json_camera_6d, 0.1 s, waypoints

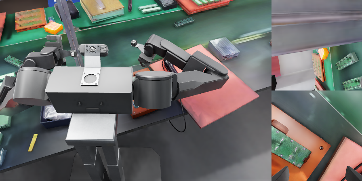R 55 -163 1153, -16 36 92, 50 -77 39, 64. L -367 -215 1034, 5 -51 86, 0 86 51, 100. Camera 928, -1 -62 -78
{"right": {"position": [0.055, -0.163, 1.153], "rotation": [-0.854, -0.517, 0.057, 0.495, -0.774, 0.393], "gripper": 0.064}, "left": {"position": [-0.367, -0.215, 1.034], "rotation": [0.999, 0.019, -0.041, 0.005, 0.861, 0.509], "gripper": 0.100}}

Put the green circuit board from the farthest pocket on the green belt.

{"right": {"position": [0.040, -0.160, 1.148], "rotation": [-0.949, -0.316, 0.014, 0.285, -0.837, 0.467], "gripper": 0.055}, "left": {"position": [-0.367, -0.215, 1.034], "rotation": [0.999, 0.020, -0.041, 0.004, 0.861, 0.509], "gripper": 0.099}}
